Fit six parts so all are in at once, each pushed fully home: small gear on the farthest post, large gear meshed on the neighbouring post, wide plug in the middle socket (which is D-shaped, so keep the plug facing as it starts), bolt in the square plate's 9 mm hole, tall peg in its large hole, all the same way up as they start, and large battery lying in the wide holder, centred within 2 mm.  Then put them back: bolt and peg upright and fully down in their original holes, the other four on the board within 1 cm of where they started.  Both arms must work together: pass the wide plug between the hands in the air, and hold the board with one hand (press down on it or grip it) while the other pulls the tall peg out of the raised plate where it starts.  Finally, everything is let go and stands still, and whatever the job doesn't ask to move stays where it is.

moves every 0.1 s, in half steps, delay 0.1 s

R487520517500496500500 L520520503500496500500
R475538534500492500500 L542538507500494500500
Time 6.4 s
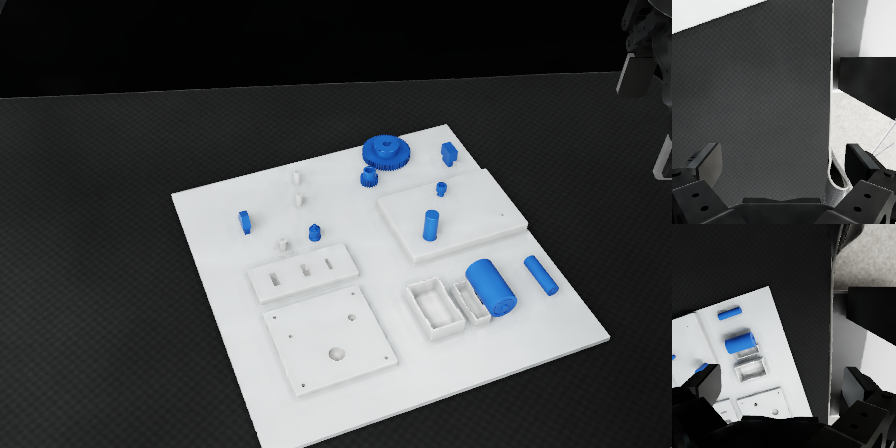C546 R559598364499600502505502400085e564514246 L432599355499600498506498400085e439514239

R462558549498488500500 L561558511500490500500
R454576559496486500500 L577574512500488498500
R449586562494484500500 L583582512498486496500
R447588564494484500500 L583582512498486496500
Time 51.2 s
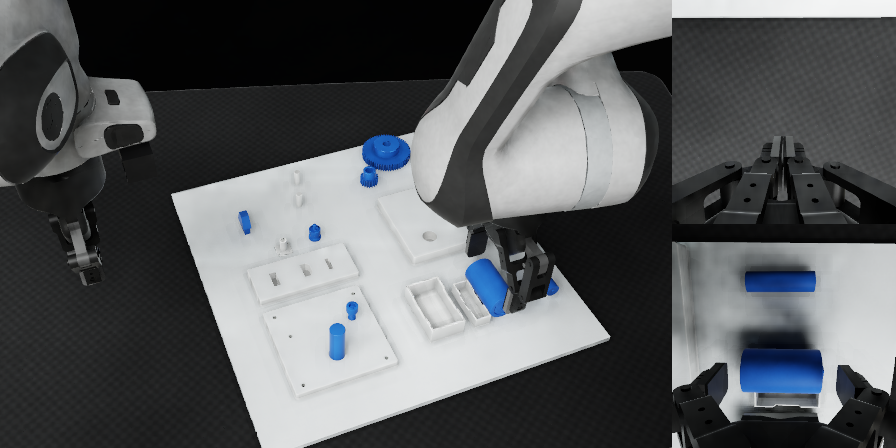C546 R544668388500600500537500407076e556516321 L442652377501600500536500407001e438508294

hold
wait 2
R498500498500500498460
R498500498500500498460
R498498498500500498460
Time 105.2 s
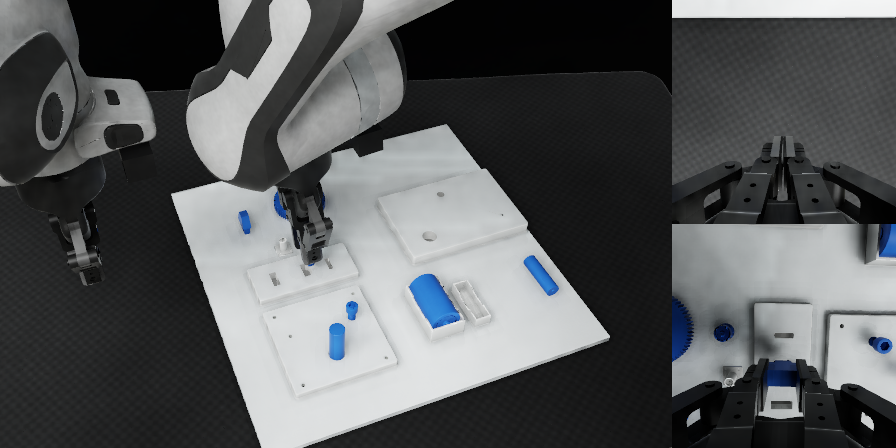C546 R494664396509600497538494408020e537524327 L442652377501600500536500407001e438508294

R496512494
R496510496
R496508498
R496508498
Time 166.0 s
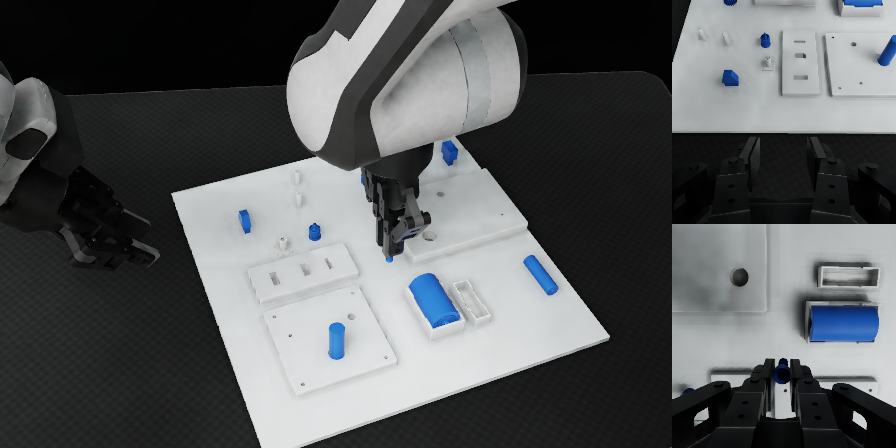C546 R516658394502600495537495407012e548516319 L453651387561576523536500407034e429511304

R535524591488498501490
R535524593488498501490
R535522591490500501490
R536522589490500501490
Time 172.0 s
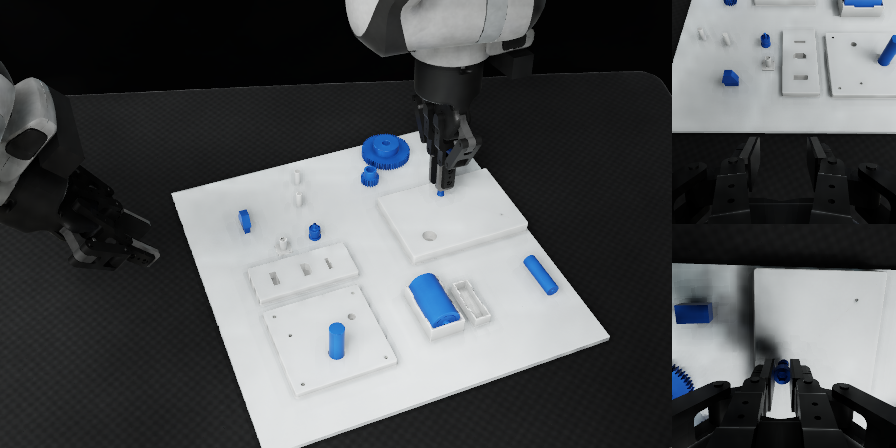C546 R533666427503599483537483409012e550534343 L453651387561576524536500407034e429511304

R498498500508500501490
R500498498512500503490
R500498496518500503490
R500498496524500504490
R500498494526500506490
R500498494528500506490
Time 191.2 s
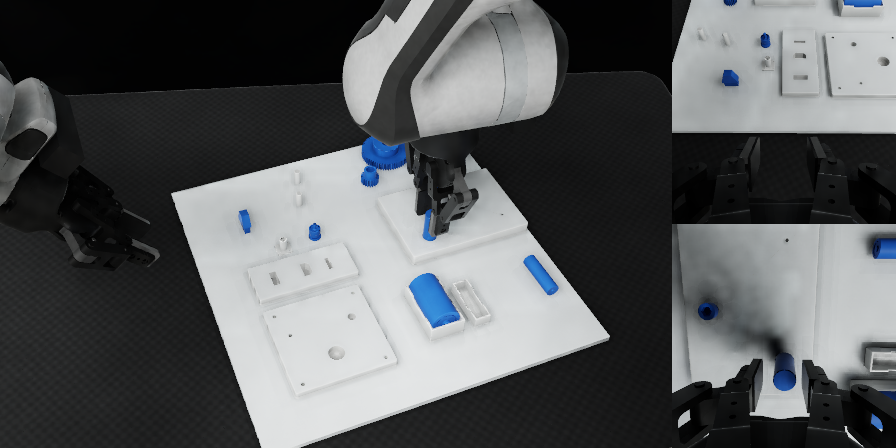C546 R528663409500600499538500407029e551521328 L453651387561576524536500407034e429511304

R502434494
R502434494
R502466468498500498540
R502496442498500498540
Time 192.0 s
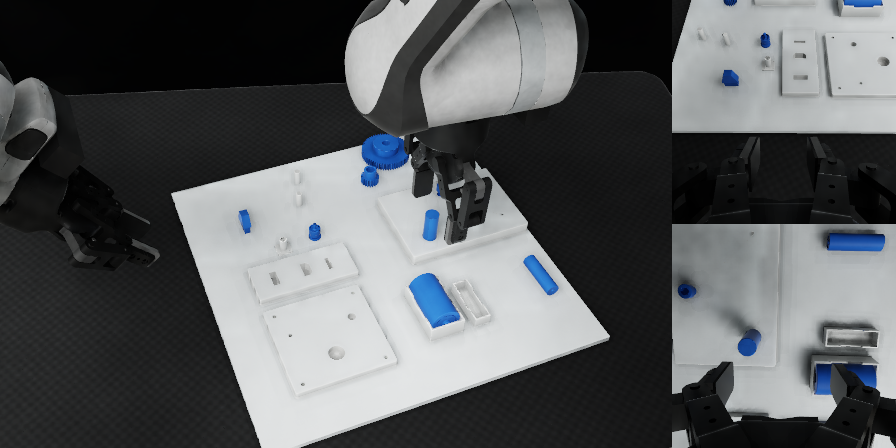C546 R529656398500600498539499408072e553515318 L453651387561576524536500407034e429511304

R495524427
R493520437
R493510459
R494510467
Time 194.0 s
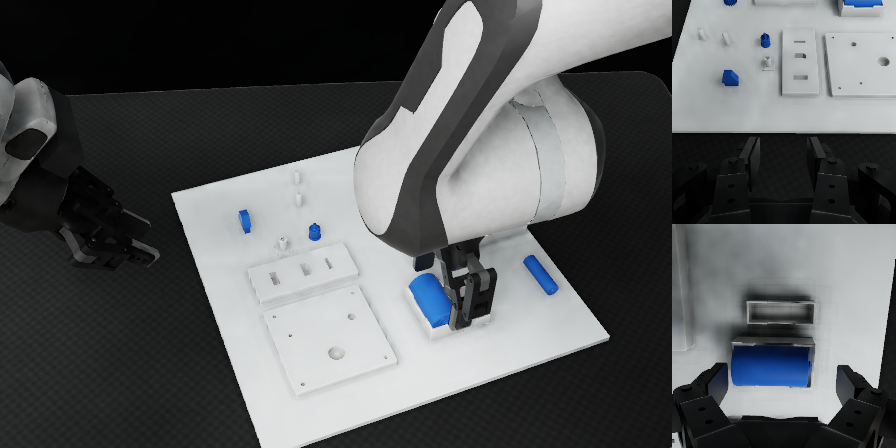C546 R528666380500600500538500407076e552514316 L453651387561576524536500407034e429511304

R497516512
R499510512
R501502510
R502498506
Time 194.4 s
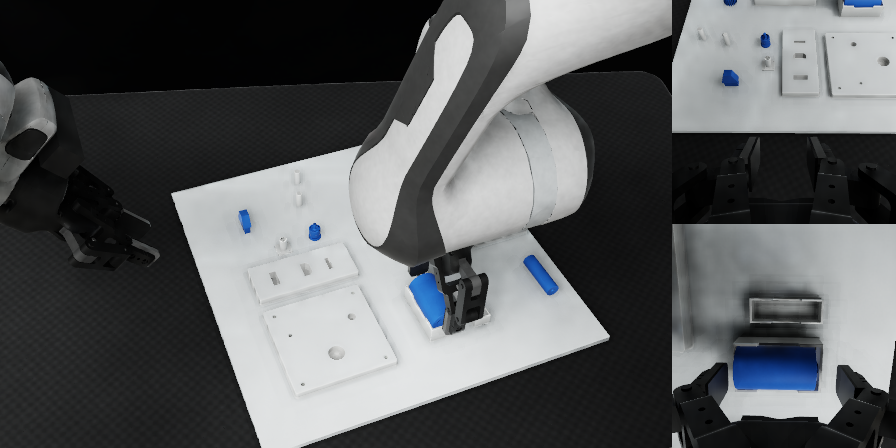C546 R528669381501600499537499407076e550515319 L453651387561576524536500407034e429511304

R502494502
R502494496
R500494494
R500494494
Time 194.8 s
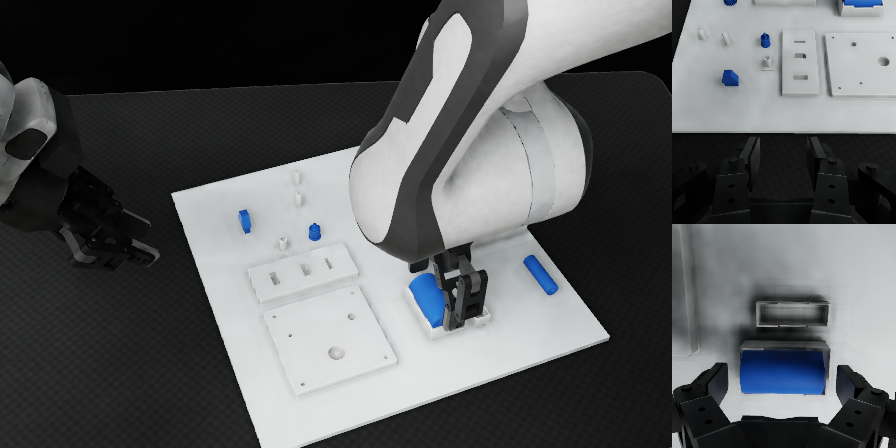C546 R528669383501600500537499407076e550516319 L453651387561576524536500407034e429511304

R500494494
R500494494
R500494494
R500494494
R500494494
R502494494500500500460
R502494494500500500460
R502494496500500500460
R500496496500500500460
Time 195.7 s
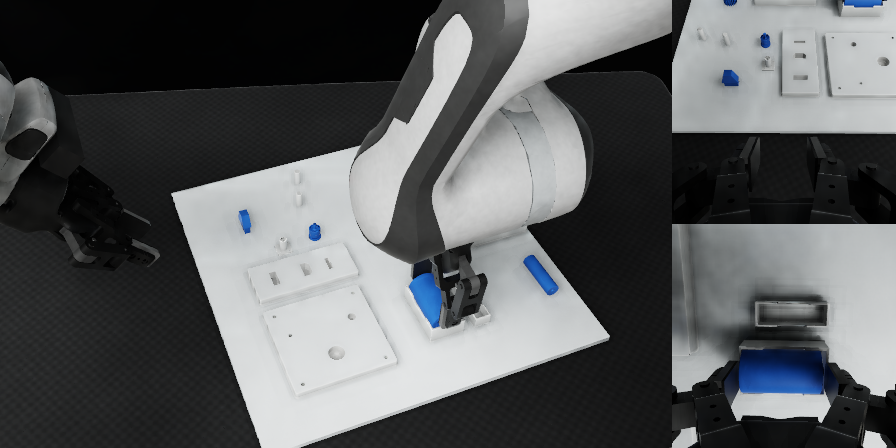C546 R528668382501600500537500407057e550515319 L453651387561576524536500407034e429511304

R500492496500500500460
R500494496500500500460
R500496496500500500460
R500496496
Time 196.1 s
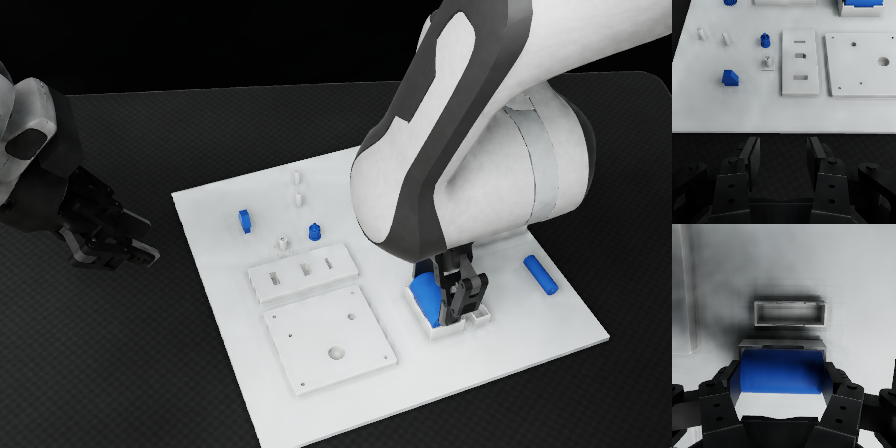C546 R528668382501600500537500407054e551515318 L453651387561576524536500407034e429511304

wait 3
R500492498
R500482498
R500474498
R500468500
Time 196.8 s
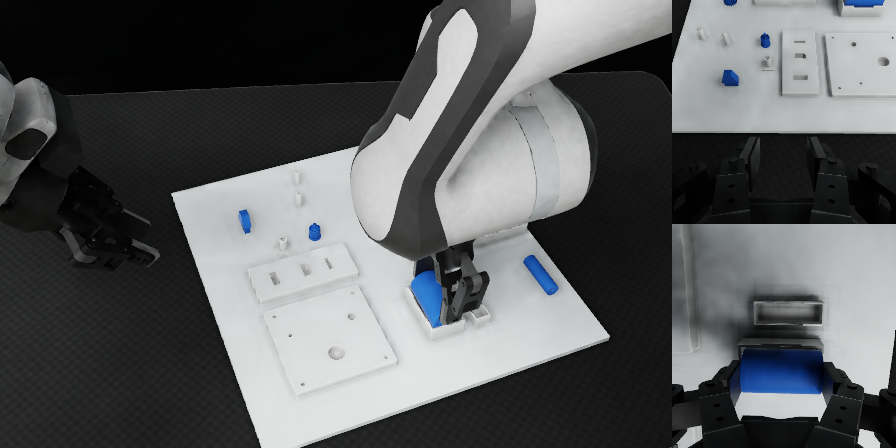C546 R528666382501600500537500407054e551514317 L453651387561576524536500407034e429511304

R498464500
R498464500
R498466500
R498468500
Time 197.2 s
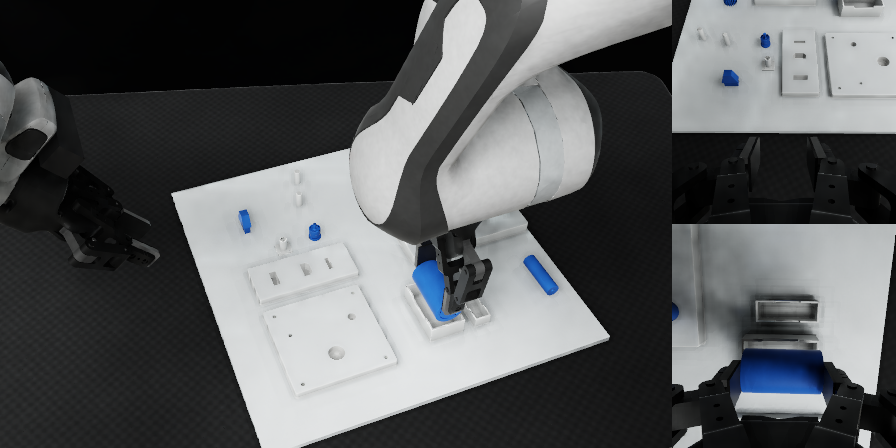C546 R528662382502600500538499407054e552512313 L453651387561576524536500407034e429511304

R523468510
R547468519
R566480527
R578492532
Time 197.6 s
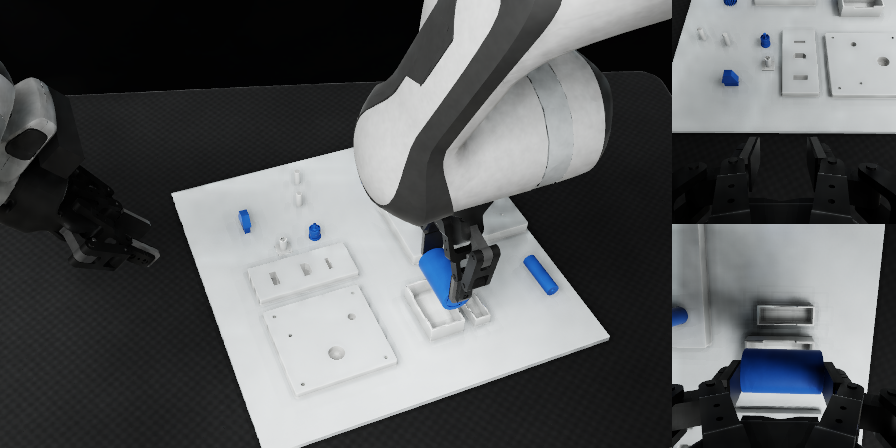C546 R531657382502600500537499407054e554511309 L453651387561576524536500407034e429511304

R570512527
R556528524
R533528518
R521538518
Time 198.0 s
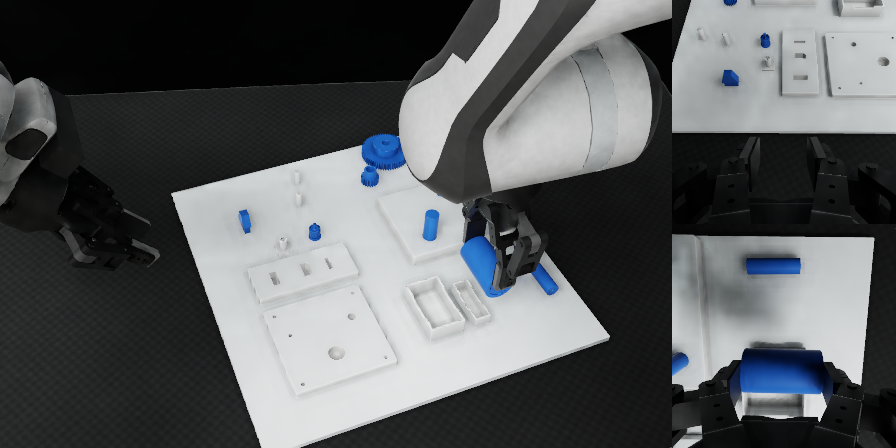C546 R541656385503600500537499407054e556510308 L453651387561576524536500407034e429511304

R514544521
R510544521
R512548523
R510546523
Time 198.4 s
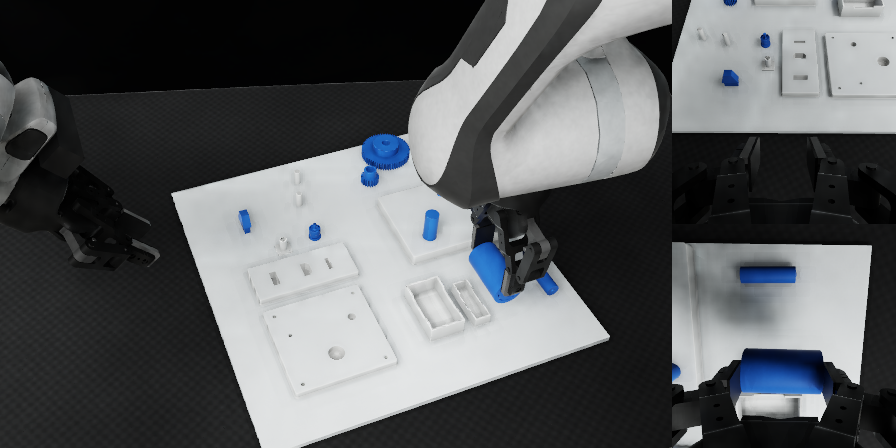C546 R543659385503600499537498407054e556511310 L453651387561576524536500407034e429511304

R508542525
R506542525
R506542525
R504538524
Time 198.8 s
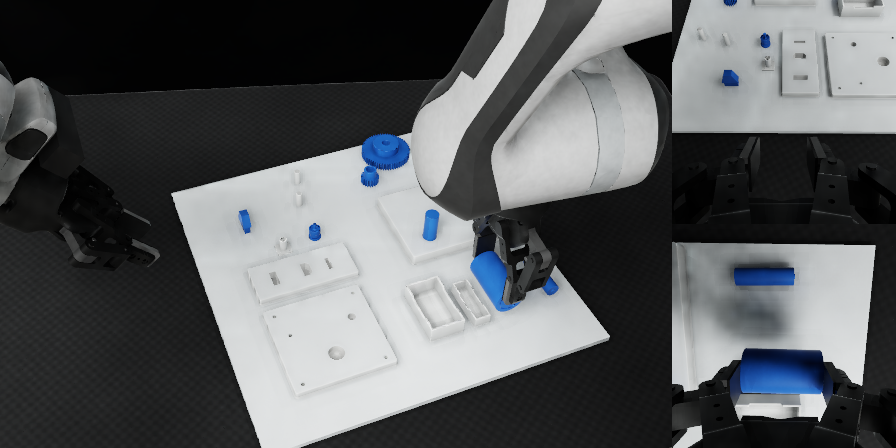C546 R544662384503600499537498407054e556512313 L453651387561576524536500407034e429511304

R504538524
R504538526
R506534527
R506530527
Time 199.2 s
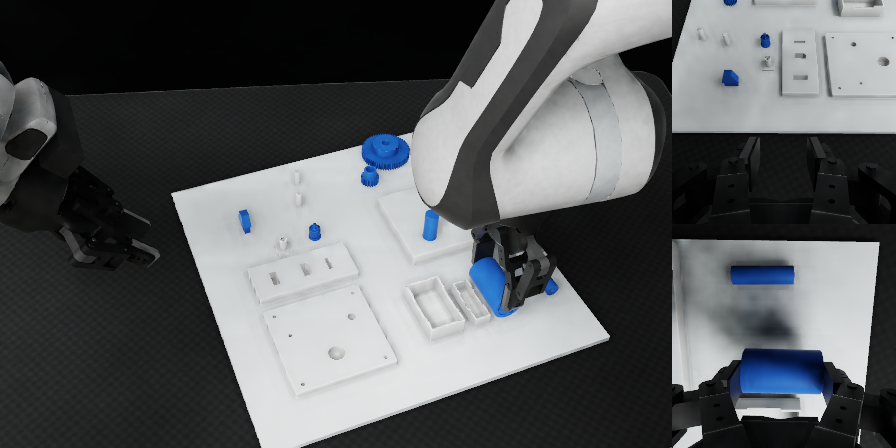C546 R544664384502600499537498407054e556513315 L453651387561576524536500407034e429511304

R506528527
R504524528
R504524528
R504524524
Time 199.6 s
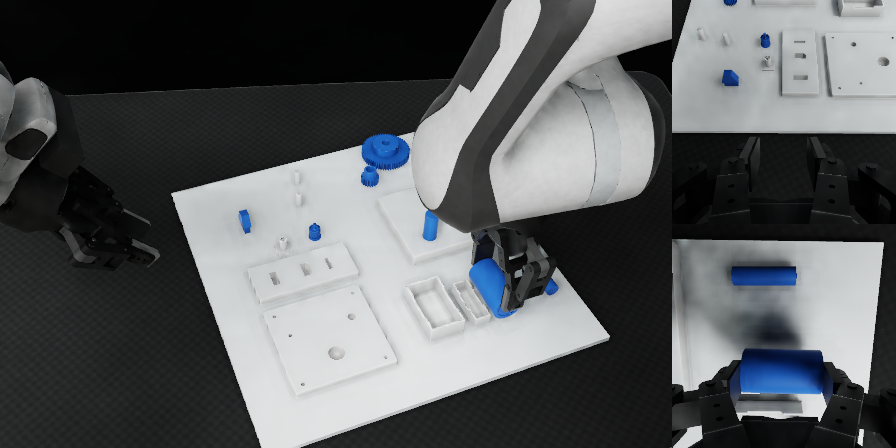C546 R544665385502600500537499407054e556513316 L453651387561576524536500407034e429511304

R503522516
R502516506
R498506500
R496498498
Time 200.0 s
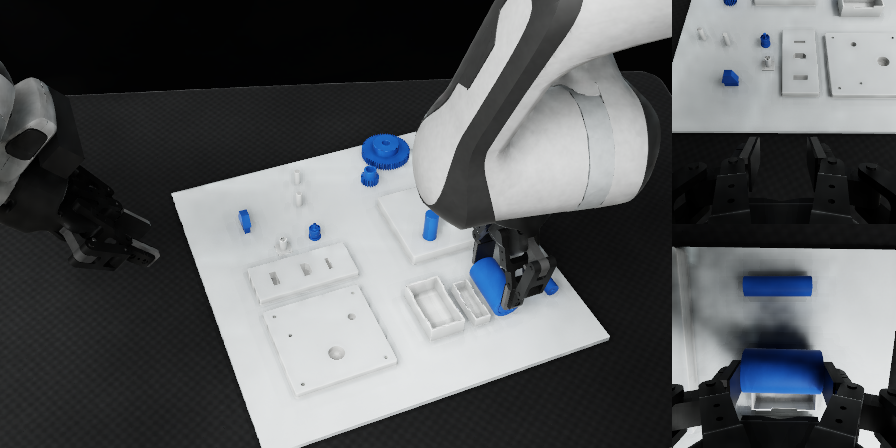C546 R545668388501600500537500407054e555515320 L453651387561576524536500407034e429511304

R496492496
R496494494
R496494494
R496494494
R496494494
R496494494
R496494494
R498494494
R498494494
R500494496
R500494496
R500492496
R500494498
R500496498
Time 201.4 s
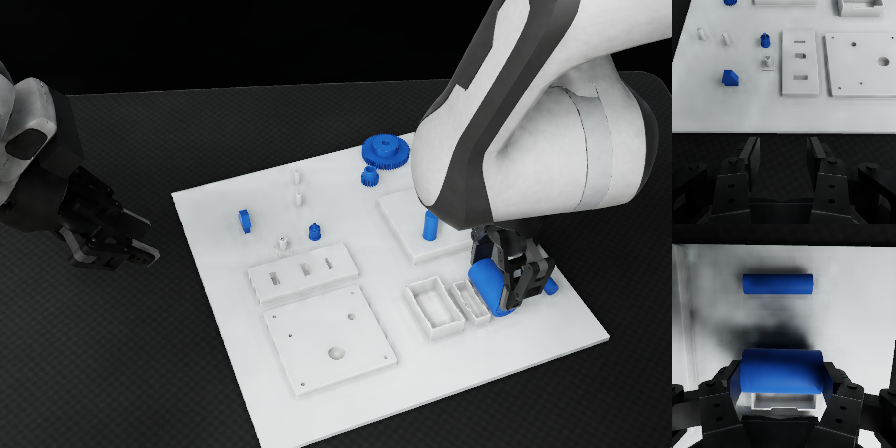C546 R544668388501600500537500407054e555516321 L453651387561576524536500407034e429511304

hold
hold
hold
hold
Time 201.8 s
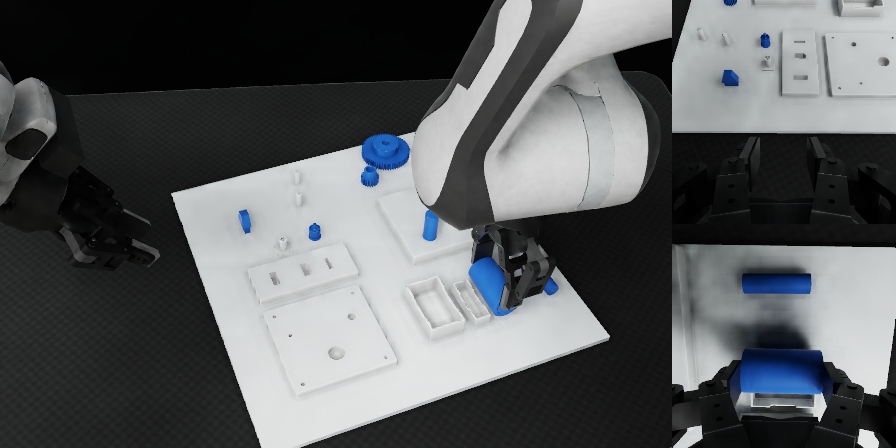C546 R544667388501600500537500407054e555515320 L453651387561576524536500407034e429511304

hold
R500504500
R500504500
R500504500
R500504500
R500504500
R500504500
R500504500
R500504500500500500514
R500504500500500500514
R500504500500500500514
R500504502500500500511
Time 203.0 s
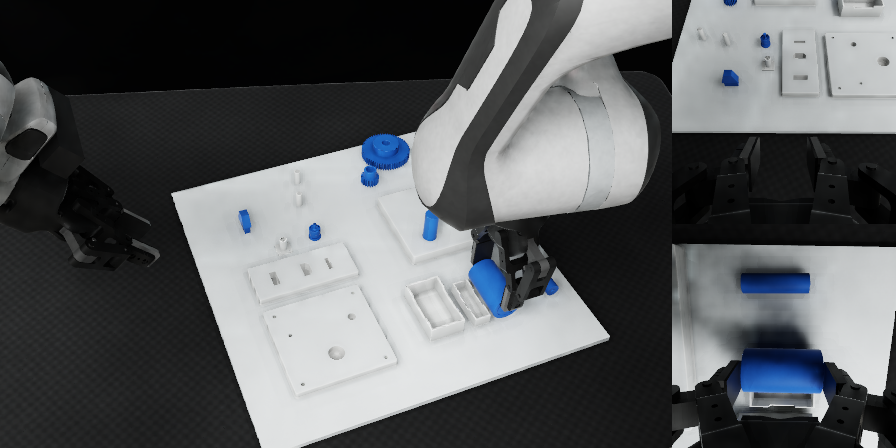C546 R544668387501600500537500407063e555515320 L453651387561576524536500407034e429511304

R500504502
R500504502
R500504502
R500504502
R500504502
R500504502
hold
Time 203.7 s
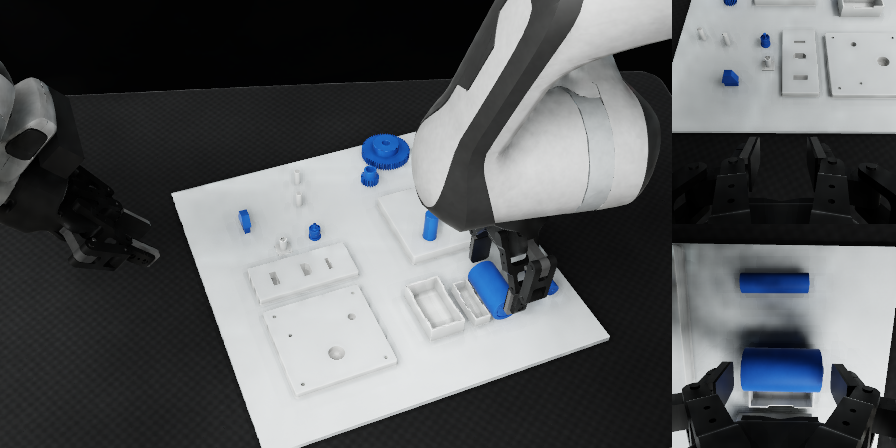C546 R544668387501600500537500407068e555515320 L453651387561576524536500407034e429511304

R500484504
R500464504
R500446504
R500428502
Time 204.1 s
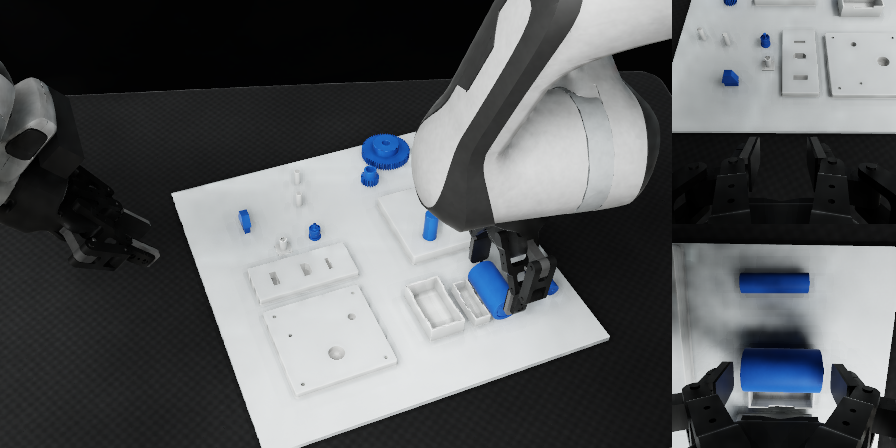C546 R544668387501600500537500407068e555515319 L453651387561576524536500407034e429511304

R524418498
R549414494
R573416489
R591420487
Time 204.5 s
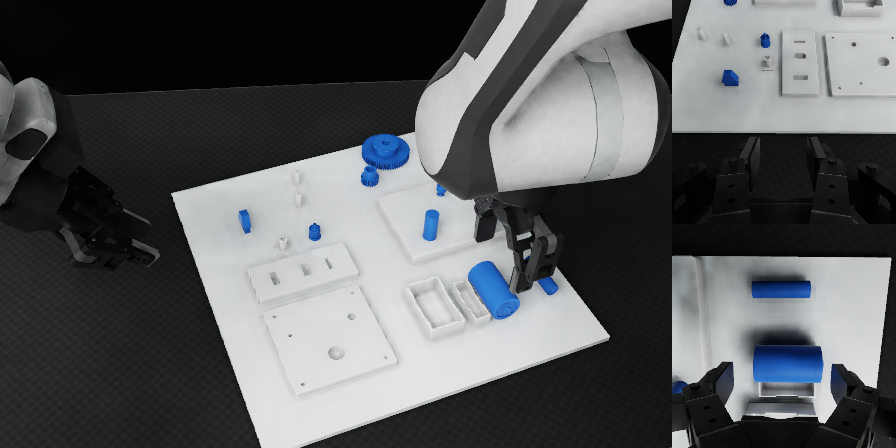C546 R546660389501600500537500407068e557512314 L453651387561576524536500407034e429511304

R596426481
R592430477
R580434476
R570438477
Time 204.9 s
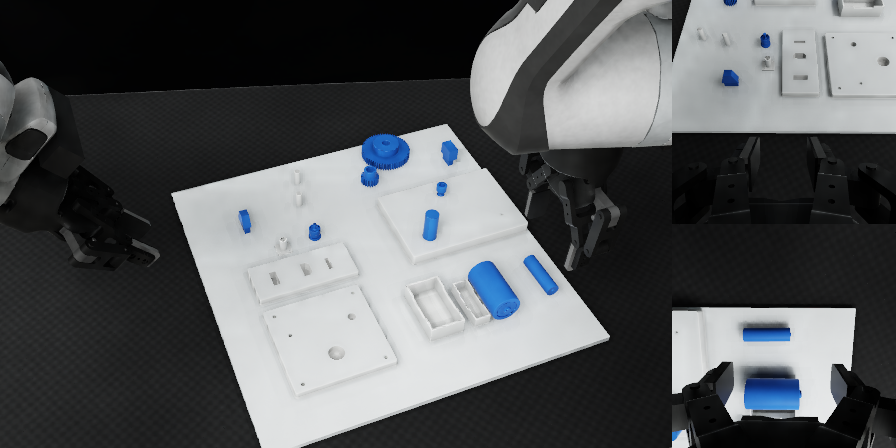C546 R559652389501600500536500407068e560510306 L453651387561576524536500407034e429511304

R560444476
R554450478
R546456477
R542460479
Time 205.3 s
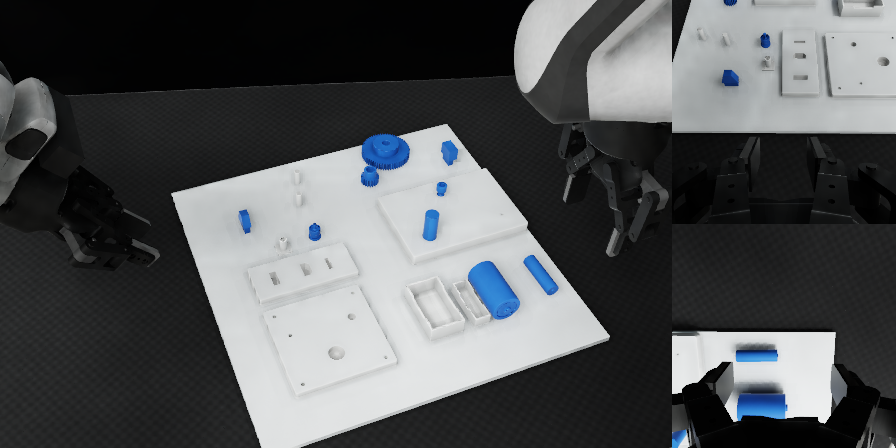C546 R567646389501600500536500407068e562508301 L453651387561576524536500407034e429511304

R538464479
R536466481
R532466480
R529468482
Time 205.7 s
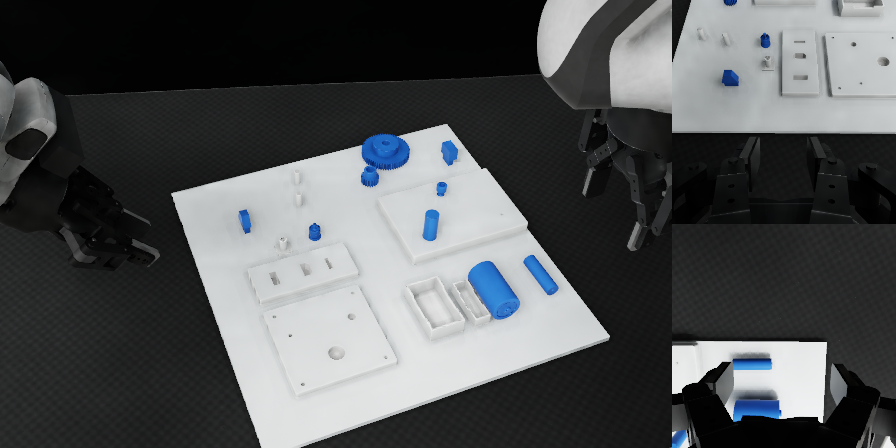C546 R571644388500600500536500407068e563508299 L453651387561576524536500407034e429511304

R523470482
R519474483
R515478483
R515478483
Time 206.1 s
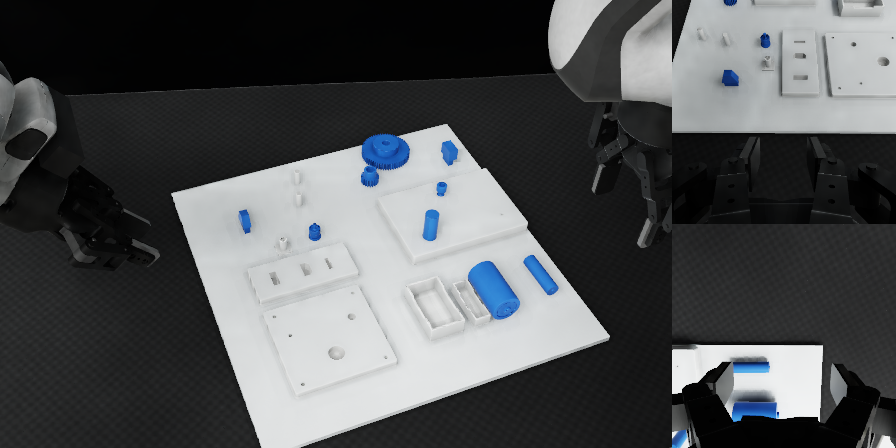C546 R572643388500600500536500407068e564507297 L453651387561576524536500407034e429511304

R515480483
R515480483
R513480485
R509486489
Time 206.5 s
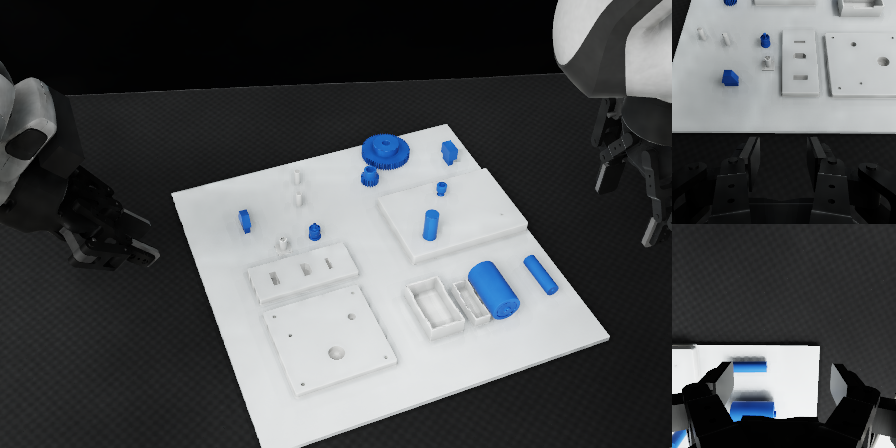C546 R573642388500600500537500407068e564507297 L453651387561576524536500407034e429511304

R505492490
R502500494
R502504498
R502506502
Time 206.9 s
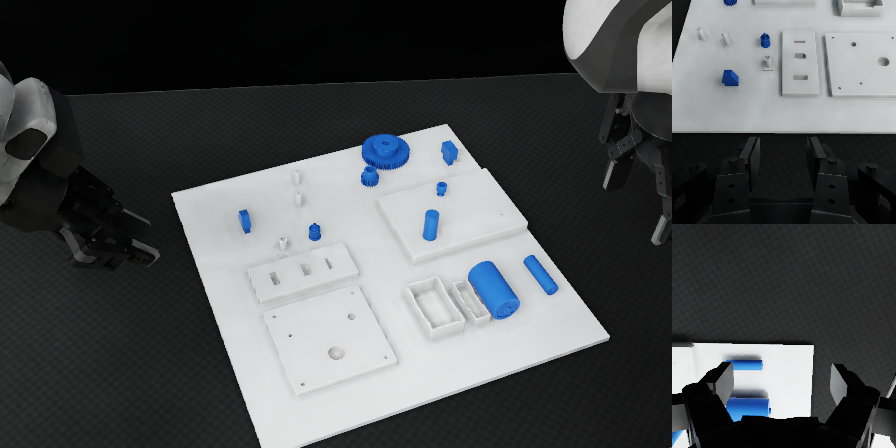C546 R574639386500600500538500407068e564507293 L453651387561576524536500407034e429511304

R502504504
R502504506
R500504506
R500504506
R500504506
R500504506
R500504506
R500504506
R500504506
R500504506
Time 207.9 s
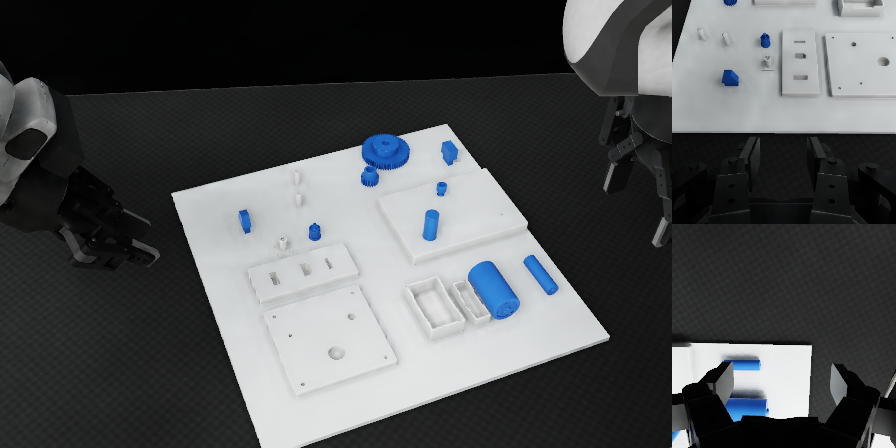C546 R574640386500600500538500407068e564507293 L453651387561576524536500407034e429511304

R500504506
R500504506
R500502504
hold
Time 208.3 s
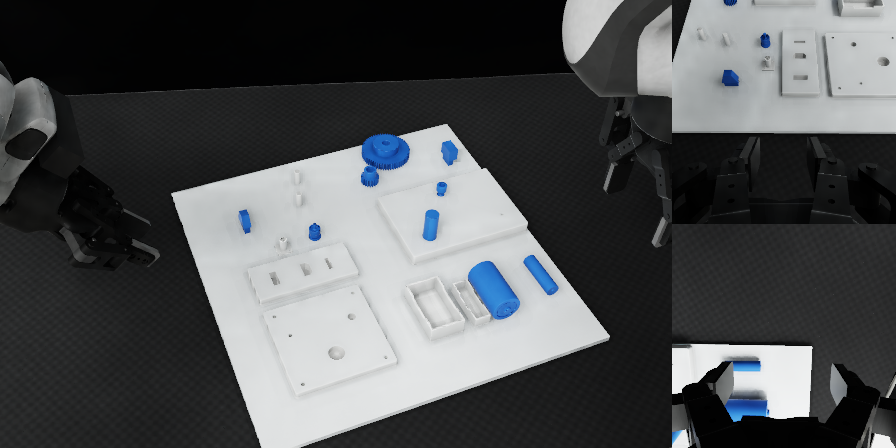C546 R574640386501600500537500407068e564507293 L453651387561576524536500407034e429511304

hold
hold
hold
hold
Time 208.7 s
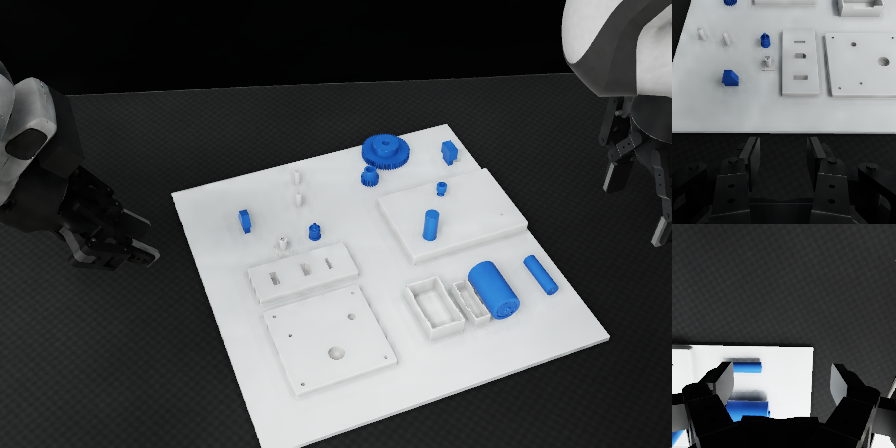C546 R574640386501600500537500407068e564507294 L453651387561576524536500407034e429511304

done
